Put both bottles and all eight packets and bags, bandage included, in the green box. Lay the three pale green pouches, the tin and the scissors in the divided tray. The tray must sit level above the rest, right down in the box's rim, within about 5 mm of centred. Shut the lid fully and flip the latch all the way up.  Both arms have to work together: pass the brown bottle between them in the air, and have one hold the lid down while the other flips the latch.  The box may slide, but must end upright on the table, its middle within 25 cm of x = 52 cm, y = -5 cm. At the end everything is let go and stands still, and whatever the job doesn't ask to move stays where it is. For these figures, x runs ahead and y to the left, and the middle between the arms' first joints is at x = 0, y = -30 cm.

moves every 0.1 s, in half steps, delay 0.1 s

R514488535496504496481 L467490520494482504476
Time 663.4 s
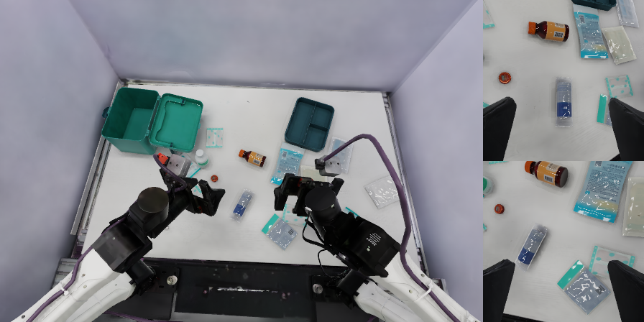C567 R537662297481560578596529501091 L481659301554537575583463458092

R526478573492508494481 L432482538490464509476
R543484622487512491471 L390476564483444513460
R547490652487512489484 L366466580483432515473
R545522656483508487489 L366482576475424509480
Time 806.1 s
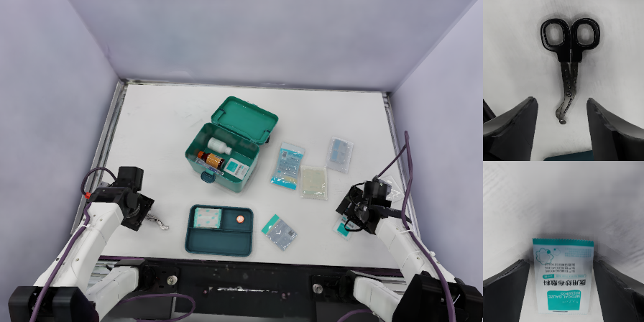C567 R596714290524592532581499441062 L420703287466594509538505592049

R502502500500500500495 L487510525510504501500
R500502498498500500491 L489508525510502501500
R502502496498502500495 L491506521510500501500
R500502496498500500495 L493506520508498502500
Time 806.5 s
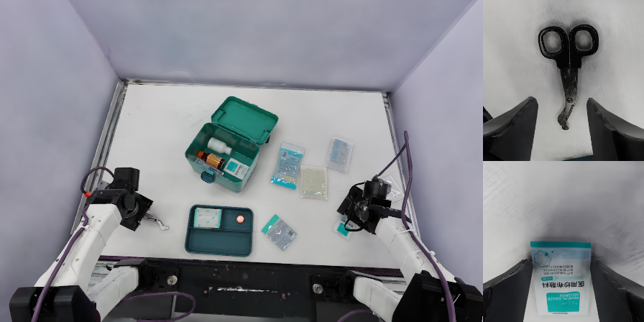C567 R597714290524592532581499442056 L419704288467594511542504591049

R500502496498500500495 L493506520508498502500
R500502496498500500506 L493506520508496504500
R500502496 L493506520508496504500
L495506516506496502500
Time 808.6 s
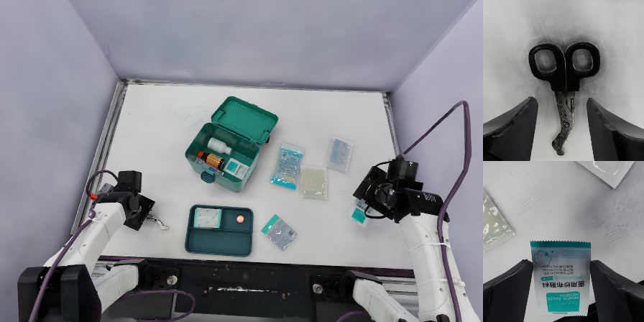C567 R598680296525589538581502442055 L417713289466593512540503592049

R366422504492446500500 L499512510
R345458521496434498500 L500510508
R338482533504430498500 L500506508504502500495
R337484549510428497500 L500506508504502500495
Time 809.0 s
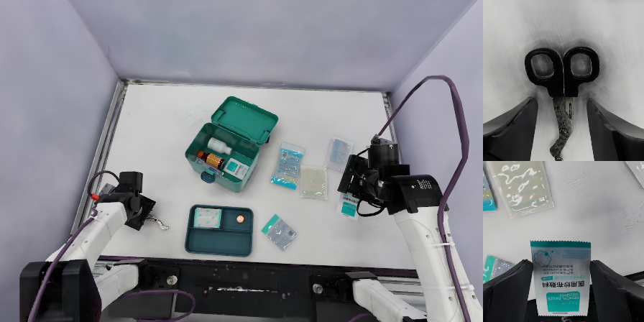C567 R577669299513590542595500469055 L417715290466593513540502592049

R337476565518428499500 L500506506504502500491
R332470582524426501500 L500506502502502500491
R327466588528422502500 L500506500500502500491
R321466588528420504500 L500504496498502500491
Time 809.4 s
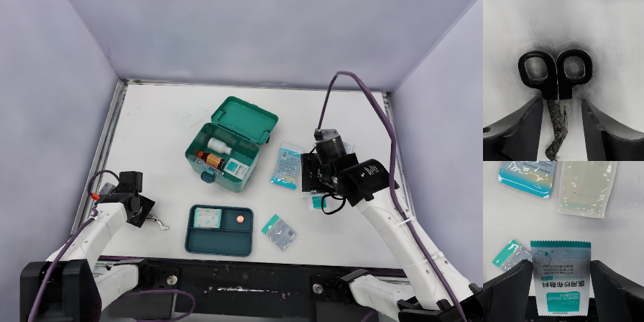C567 R550671308497589546599497512055 L417715291466593515540499592036

R319464587528418506500 L500504494498502500491
R315462585527416508500 L500504492496502500491
R312462581527412508500 L500504492496502500491
R312464577527410508500 L502504492496502500491
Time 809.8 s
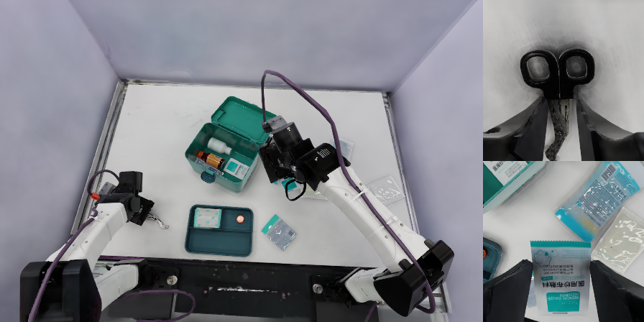C567 R527672319481586548589495545055 L417715292466593516540499592028

R328468566523422509500 L502504492496502500491
R341470557519434511500 L501504490496502498491
R366472546515450511500 L501504490496502498495
R386472535513460511500 L501504490496502498491
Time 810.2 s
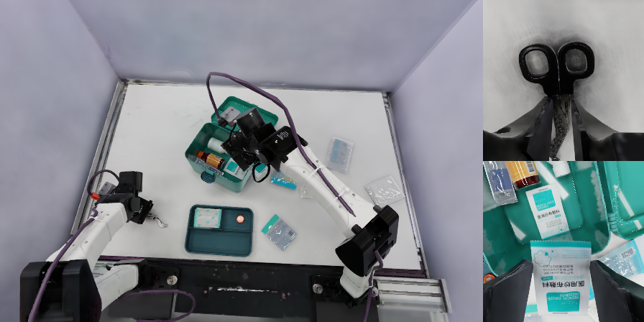C567 R503673331464582544568491572055 L417715292466592516540499592020

R409476519509468510500 L501504490496502498495
R422478508504472508500 L501504490496502498495
R436480502502476506500 L501504490496502498495
R444480499500480506500 L501504490496502498506
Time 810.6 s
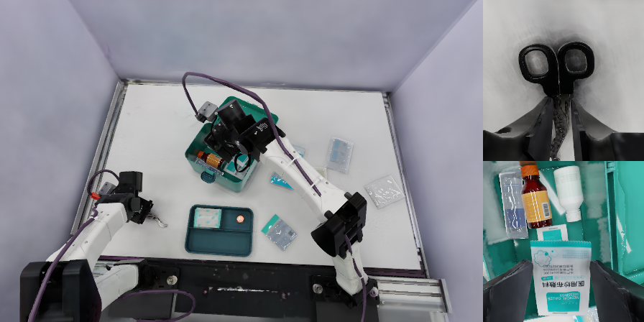C567 R490674337456579542558490581055 L417715292466592516540499592019

R454482493500482506500 L501504490
R459480490498484506500 L501504490
R465478486498486506500 L501504490
R467474488500488506500 L501504490
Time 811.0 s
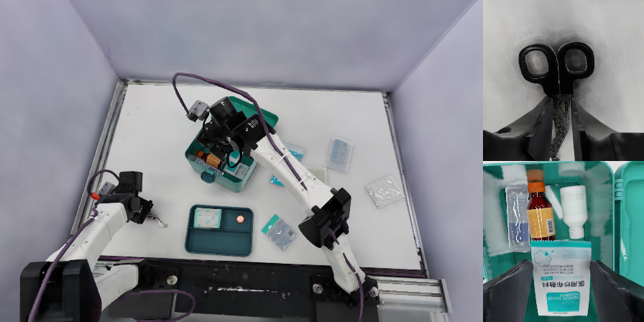C567 R484675340453578540554489584055 L417715292466592516540499592019

R475476483498490504500 L501504490
R481474481498492504500 L501504490
R485474479498492504500 L501504490
R489476477498492504500 L501504490
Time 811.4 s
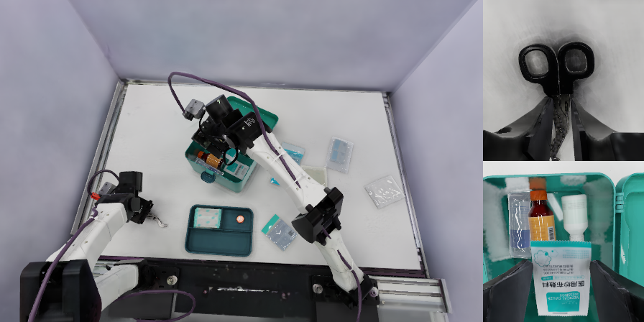C567 R482675341452578539552489585055 L417715292466592516540499592019

R489474479498494506500 L501504490
R487474481500494506500 L501504490
R487474483500494506500 L501504490
R491474486500496506500 L501504490
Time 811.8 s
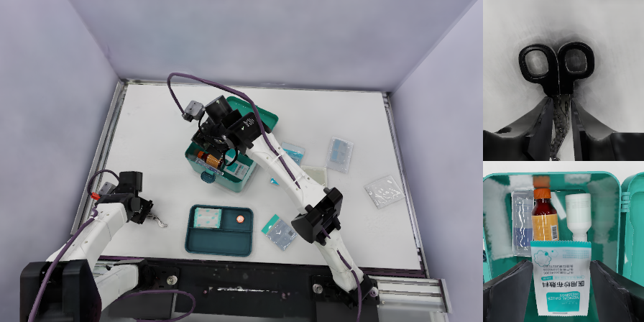C567 R481675339451579538551490586055 L417715292466592516540499592019

R498474492 L501504490
R502474500 L501504490
R502474502 L501504490
R504476504 L501504490
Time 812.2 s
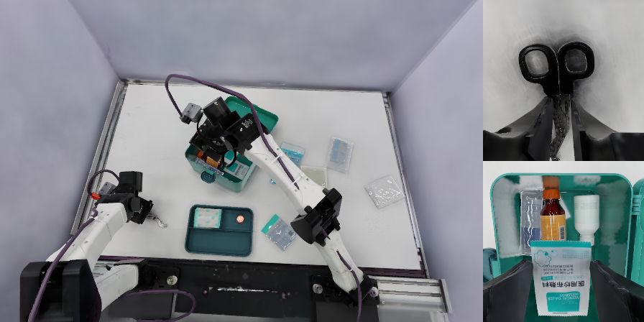C567 R480675338450579535549492587055 L417715292466592516540499592019

R504480504 L501504490
R502486504 L501504490
R502498504 L501504490
R500506506 L501504490
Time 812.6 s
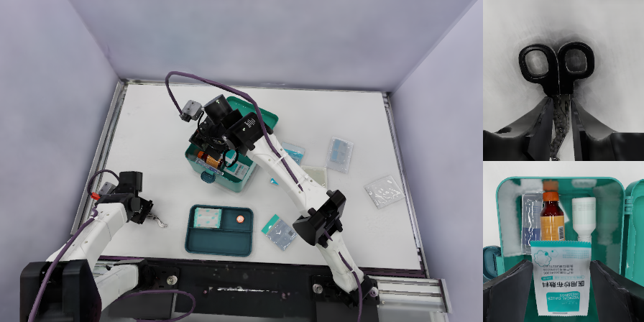C567 R480671337448577537549491587055 L417715292466592516540499592019

R500508504 L501504490
R500508504 L501504490
R500510502 L501504490
R500510502 L501504490
R500510502 L501504490
R500510502 L501504490
R500510502 L501504490
R498510502 L501504490
R498508502 L501504490
R508540500494500492490 L501504490
R516572499487500487490 L501504490
R524610497481500479490 L501504490
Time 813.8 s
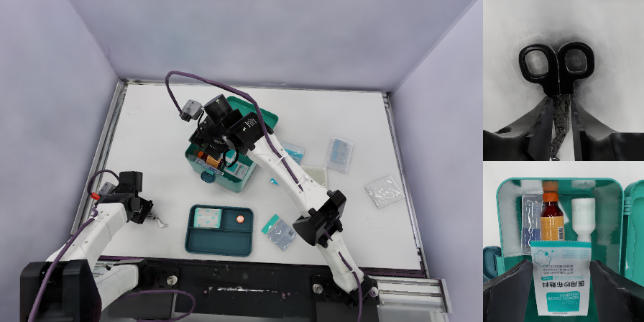C567 R481672337449578536549491587055 L417715292466592516540499592019

R532636496474498473490 L501504490
R534644496474498473490 L501504490
R536642492477498475490 L501504490
R537622486479498479490 L501504490
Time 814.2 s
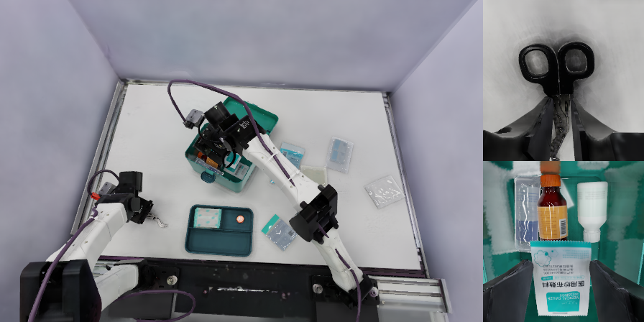C567 R483687337456585529549495587054 L417715292466592516540499592019

R527598488485498485490 L501504490
R516576497491496490490 L501504490
R514570499491496490490 L501504490
R514570497491496490490 L501504490
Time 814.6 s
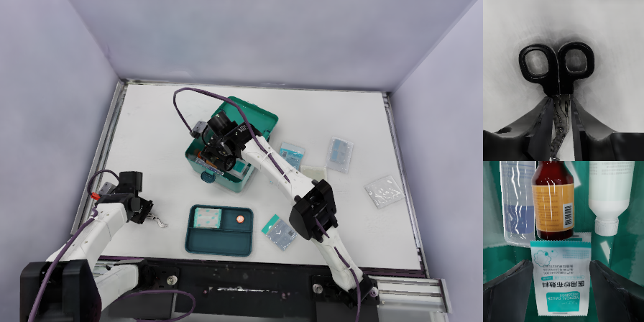C567 R487699335463590523548498588054 L417715292466592516540499591019

R516570495491498490490 L501504490
R516564493492498492490 L501504490
R516556495492498492490 L501504490
R514550497494498492490 L501504490
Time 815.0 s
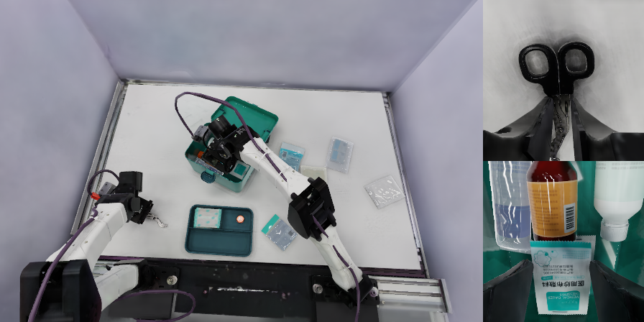C567 R488704334464591521548499588054 L417715292466592516540499591019

R516554497492498492490 L501504490
R516554495492498492490 L501504490
R516554495492498492490 L501504490
R516554495491498490490 L501504490
R516554495493498490490 L501504490
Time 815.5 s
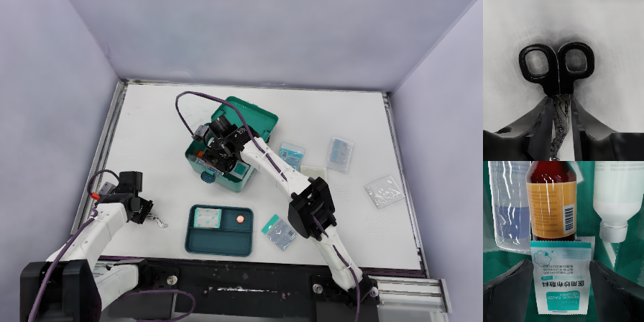C567 R488704335464591520548499588054 L417715292466592516540499591019

R516554495493498490490 L501504490
R516552493493498490490 L501504490
R516552493493500490490 L501504490
R516552493493500490490 L501504490
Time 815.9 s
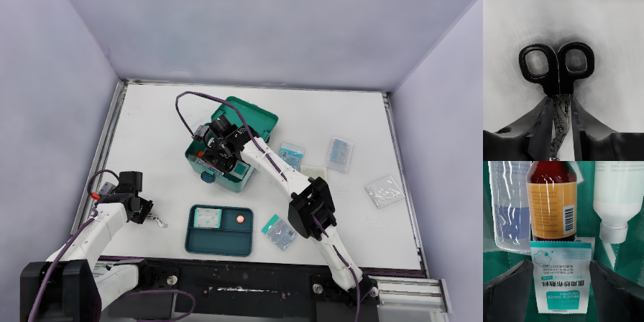C567 R488704335463591520547499588054 L417715292466592516540499591019

R516550493491500490490 L501504490
R516550493491500490490 L501504490
R516548493491500490490 L501504490
R518550493493500490490 L501504490
R518548493493500490514 L501504490
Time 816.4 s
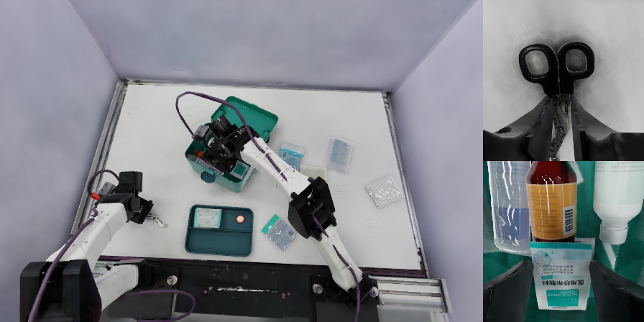C567 R488704335463591520547499588054 L417715292466592516540499591019

R518550493491500490509 L501504490
R516544493493500490507 L501504490
R510522497496500494500 L501504490
R504494500 L501504490
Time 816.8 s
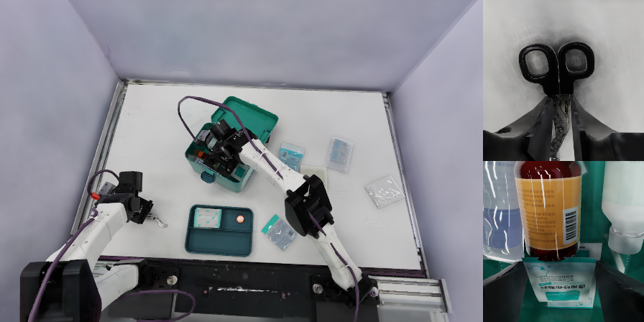C567 R490712334467593516547501588063 L417715292466592516540499591019

R498478502 L501504490
R498478502 L501504490
R498480502 L501504490
R498480502 L501504490
R490446507508500506500 L501504490
R481412511513500511500 L501504490
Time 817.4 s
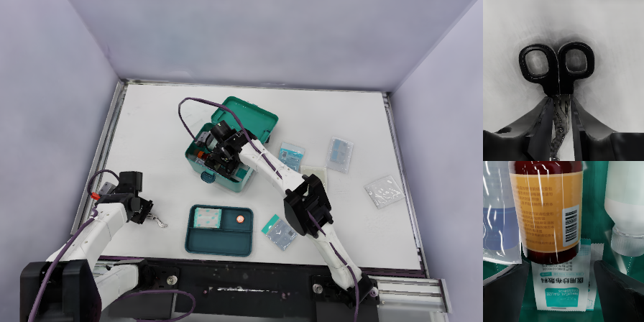C567 R490713334468593516547501588063 L417715292466592516540499591019

R471368516519500517500 L501504490
R463332518525500523500 L501504490
R465304514532500530500 L501504490
R470294508536500534500 L501504490
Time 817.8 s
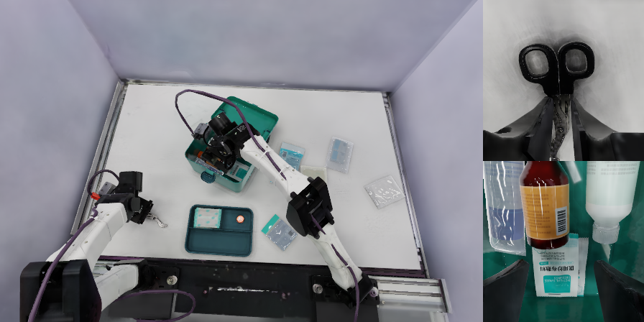C567 R488699337463590523547497588063 L417715292466592516540499591019

R504322466527504524520 L501504490
R530356432517506517520 L501504490
R558426394500512504524 L501504490
R569470380492514498510 L501504490
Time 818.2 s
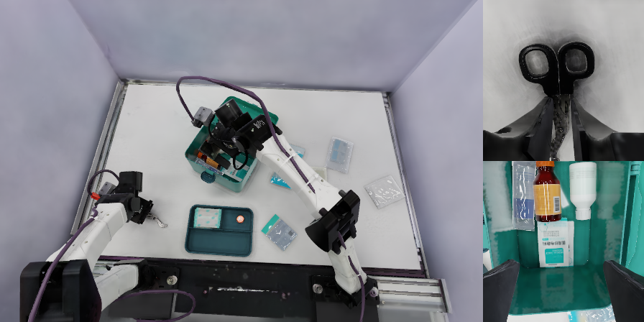C567 R491674332455583534549491587083 L417715292466592516540499591019

R573516378488518493507 L501504490
R575542379483520491500 L501504490
R575552383483522491500 L501504490
R576554385485522491500 L501504490
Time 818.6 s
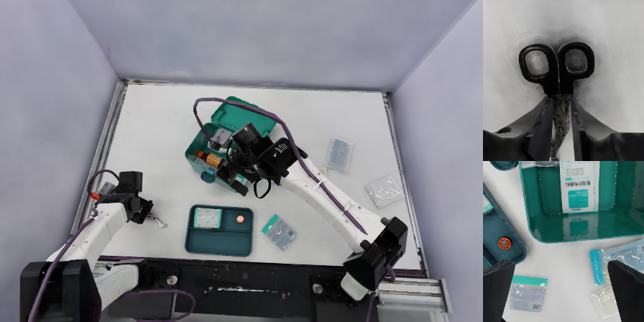C567 R506675312464589529554495584091 L417715292466592516540499591019

R574562388485522491500 L501504490
R570568390488522493500 L501504490
R560586402490518497500 L501504490
R553600415494516498500 L501504490
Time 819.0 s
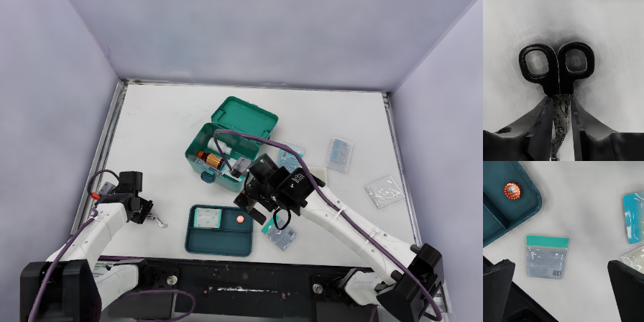C567 R523685290474594522561499579091 L417715292466592516540499591019

R538600436498512502500 L501504490
R523594453500510504500 L501504490
R506570474504508506500 L501504490
R497552484506506508500 L501504490
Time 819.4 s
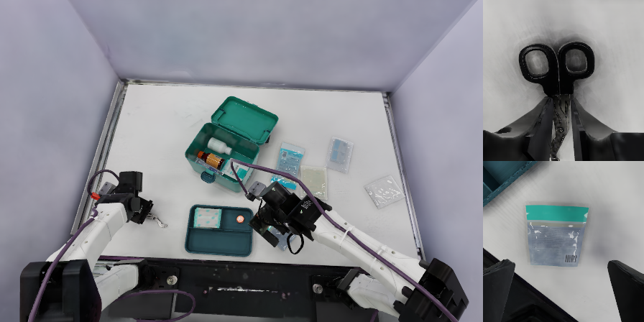C567 R531699280478596518564500577091 L417715292466592516540499591019

R490532495506504508500 L501504490
R490522497506504508500 L501504490
R490514499504504506500 L501504490
R492514496502504504500 L501504490
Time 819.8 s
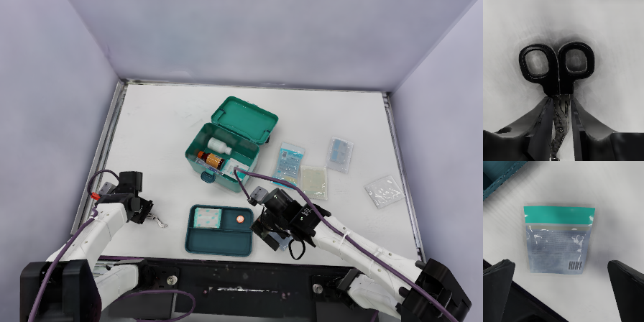C567 R532703279477595520565499576091 L417715292466592516540499591019

R494512496 L501504490
R494512494 L501504490
R496512494 L501504490
R496512494 L501504490
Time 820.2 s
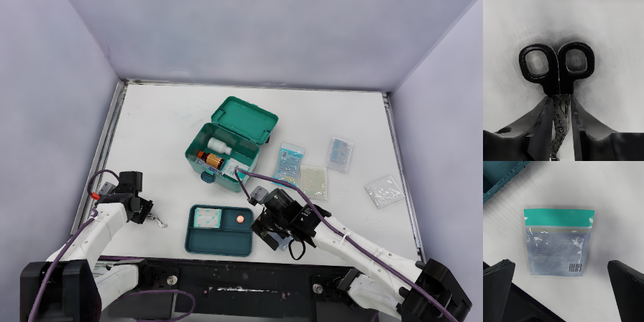C567 R531703279476595521565500576091 L417715292466592516540499591019

R496510494 L501504490
R496506496 L501504490
R498502500 L501504490
L501504490
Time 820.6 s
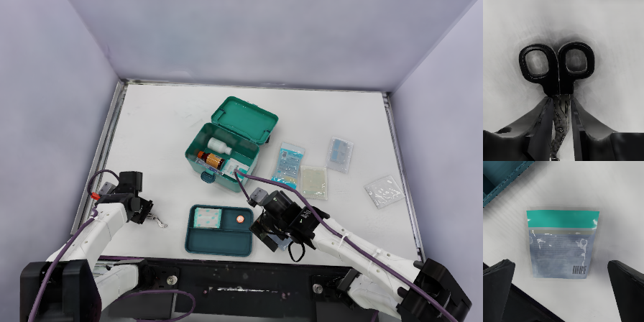C567 R531704278476595521566500575091 L417715292466592516540499591019

L501504490
L501504490
L501504490
R502518500500502500500 L501504490
R502534500500506500500 L501504490
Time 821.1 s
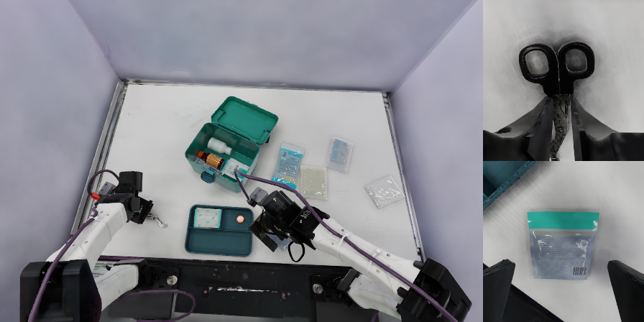C567 R530705278476595522566500575091 L417715292466592516540499591019

R502544500500506500500 L501504490
R498544502500506500500 L501504490
R494536506 L501504490
R492530506 L501504490
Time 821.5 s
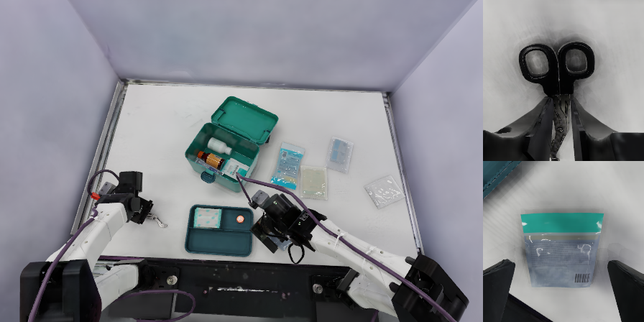C567 R532710277477595522568500573091 L417715292466592516540499591019

R492522506 L501504490
R494520504 L501504490
R496518504 L501504490
R496518502 L501504490
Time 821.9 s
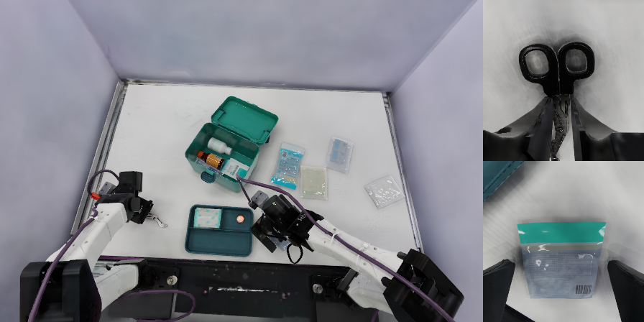C567 R531713278476594523568500573091 L417715292466592516540499591019

R498514502500500500495 L501504490
R498510500500500498495 L501504490
R498508500500500498495 L501504490
R498506500500500498491 L501504490
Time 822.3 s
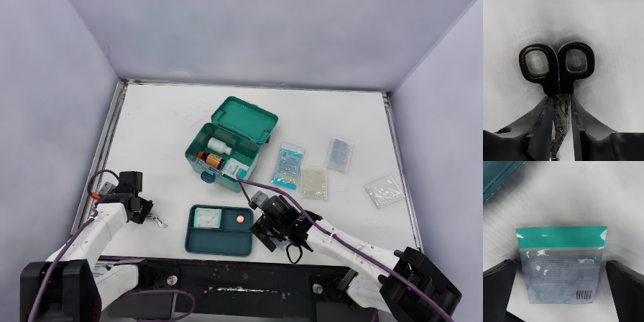C567 R531714278476594523569500573087 L417715292466592516540499591019

R498506500498500498495 L501504490
R500506498498500498491 L501504490
R500504498498500498491 L501504490
R500504500498500500495 L501504490
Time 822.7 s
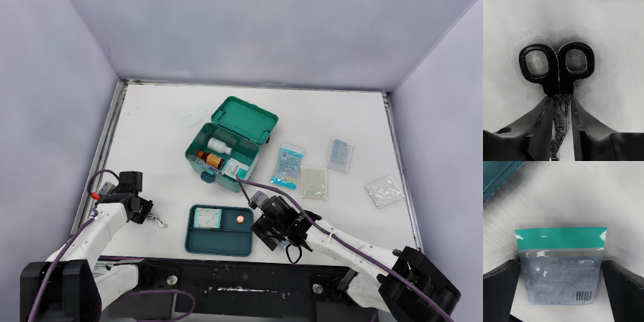C567 R531715278476594523569499573078 L417715292466592516540499591019

R500504498498500500491 L501504490
R500504498498500500495 L501504490
R500504498498498500495 L501504490
R500504498498500500495 L501504490
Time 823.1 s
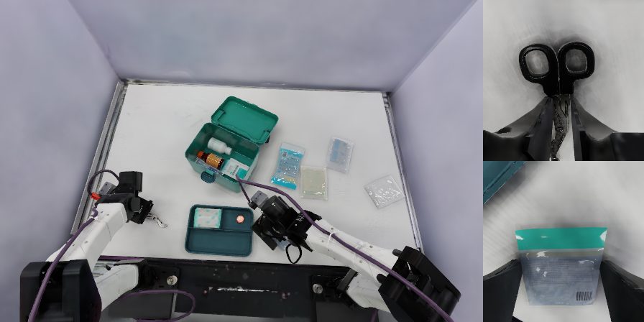C567 R531715278476594523569499573075 L417715292466592516540499591019

R500504498498500500506 L501504490
L501504490
L501504490
L501504490
L501504490
L501504490
L501504490
R500466500500500498490 L501464490496500498490
R500428500 L501426490
R500376500 L508370492
R496330502 L512324503
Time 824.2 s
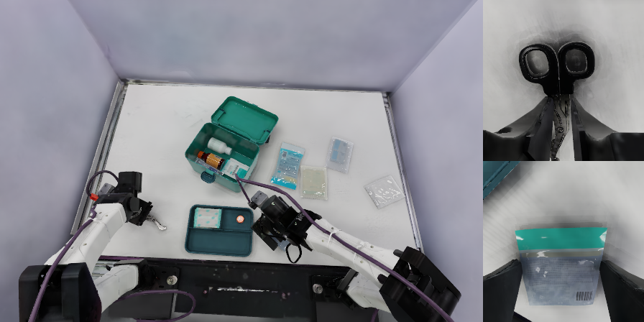C567 R531710278478595522569499573074 L417709290466593513540502592019

R498306500 L532332496502518500490
R511310489 L553368473494534500490
R504334502494496494490 L565420454488560501490
R493352518494494492490 L563446454488576501490
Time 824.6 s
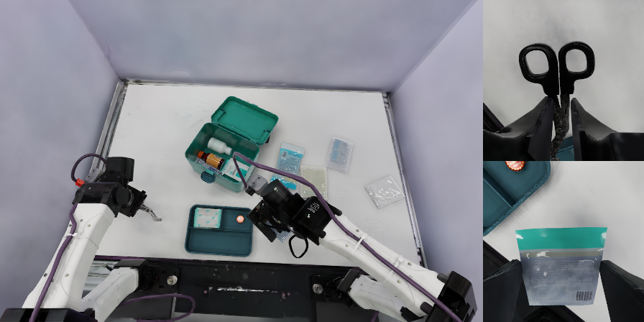C567 R526681283472592528569499573074 L423688291468592521552499586019

R467398556500488496490 L564458464494588500490
R445440585506480498490 L573462474500596498490
R434478606510476501490 L583470477502600496490
R421486619514474507490 L587478477502600496490
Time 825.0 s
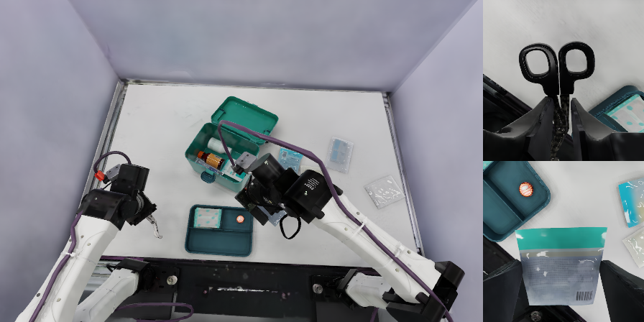C567 R517669293471591529566498575074 L431685287475593529579502561019

R409480629521472513490 L587484475500600496490
R398472638527472518490 L587490475500600496490
R394472640529472522490 L585490477500600496490
R398476638527474522490 L585490481502600494490
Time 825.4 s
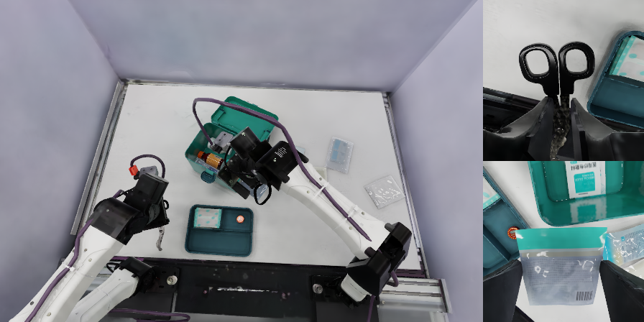C567 R504672312466589530558494581074 L443684283491593535599503517019

R411484621521478519490 L587488483504600492490
R422488609519482515490 L591488483504602492490
R441488582515486513490 L593488481503602490490
R457488561511488509490 L593488479503604490490
